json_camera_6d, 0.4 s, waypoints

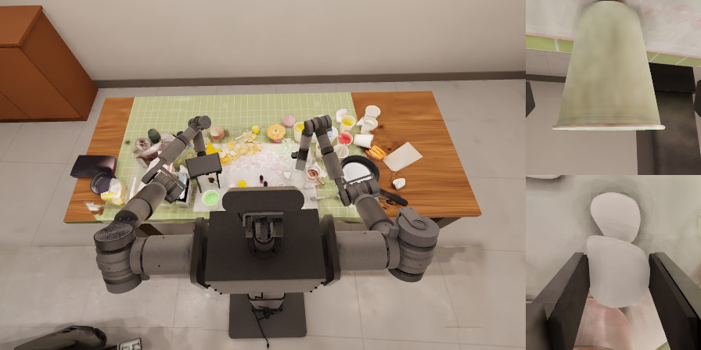R 191 -51 1395, 2 48 88, 24 -85 46, 27. L -249 61 1304, 19 96 21, 97 -22 10, 79. Camera 1255, -2 -47 -88
{"right": {"position": [0.191, -0.051, 1.395], "rotation": [-0.970, -0.206, 0.130, 0.243, -0.851, 0.465], "gripper": 0.027}, "left": {"position": [-0.249, 0.061, 1.304], "rotation": [-0.145, -0.183, 0.972, 0.971, -0.215, 0.105], "gripper": 0.079}}

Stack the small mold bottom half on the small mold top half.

{"right": {"position": [0.170, -0.043, 1.410], "rotation": [-0.970, -0.205, 0.128, 0.241, -0.851, 0.466], "gripper": 0.021}, "left": {"position": [-0.249, 0.061, 1.304], "rotation": [-0.146, -0.182, 0.972, 0.971, -0.215, 0.106], "gripper": 0.080}}
